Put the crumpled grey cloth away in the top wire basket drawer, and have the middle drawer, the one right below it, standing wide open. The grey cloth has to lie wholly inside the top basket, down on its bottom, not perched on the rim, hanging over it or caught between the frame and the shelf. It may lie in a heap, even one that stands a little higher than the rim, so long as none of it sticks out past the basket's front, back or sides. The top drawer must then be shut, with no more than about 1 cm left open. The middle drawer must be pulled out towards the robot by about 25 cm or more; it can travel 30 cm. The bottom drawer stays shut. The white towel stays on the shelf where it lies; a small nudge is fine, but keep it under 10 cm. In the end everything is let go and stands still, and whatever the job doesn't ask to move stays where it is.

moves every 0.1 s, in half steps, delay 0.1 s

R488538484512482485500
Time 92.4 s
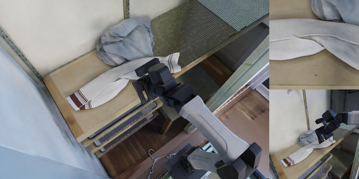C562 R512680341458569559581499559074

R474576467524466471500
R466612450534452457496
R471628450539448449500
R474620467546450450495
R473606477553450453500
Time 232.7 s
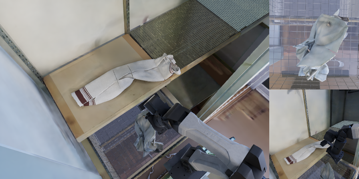C562 R527708306481595525579500561000

hold
R517530539507506503500
R532558581514512508500
R548584614521516511500
R546596622522510512500
R534594630526506515500
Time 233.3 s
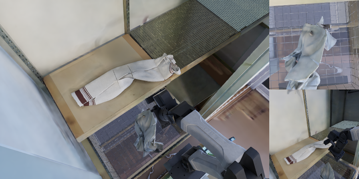C562 R536718320482592533586499551000

R528592638529504517500
R517592629532500518500
R510594617531498516500
R492594585527494514500
R481594564525492513500
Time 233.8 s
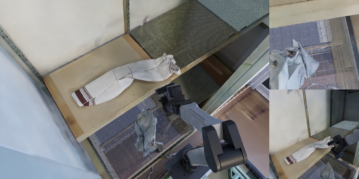C562 R542738341477586545589500545000

R473592543524490511500
R470592535521492511500
R451568516517488508500
R433544499514484508500
R416518482513482506500
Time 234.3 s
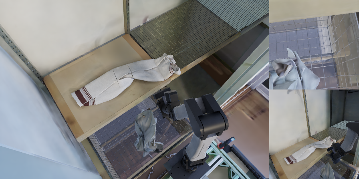C562 R538755345472582549587500550000

R416512468508484505500
R426516454501488502500
R435520446496492498500
R438526439493494497500
R438532428488494496500
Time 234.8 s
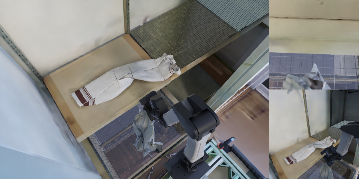C562 R517753342460575552577497563000

R439536425487496494500
R442536426486496492500
R440536427486496492500
R443536427486496492500
R445538428485496491500
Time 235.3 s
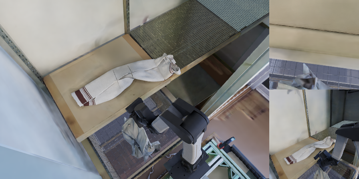C562 R499754332454574549571498570000

R449540426485496491500
R453536425485496488500
R458532425487496487500
R482494426484496482500
R505456429483498480500
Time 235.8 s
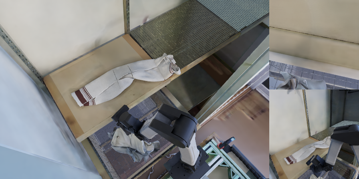C562 R483754321450575543565500576000

R532420435484502479500
R541396441487502480500
R568396439482504476500
R598408434476508465500
R630420425471510457500
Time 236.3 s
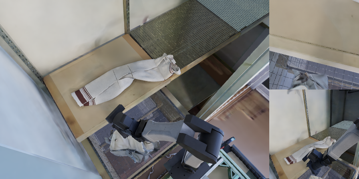C562 R484732314450577539564502577000

R643426420467510452500
R651424417465510451500
R653422416463512452500
R620454432470508460500
R587488450478508469500
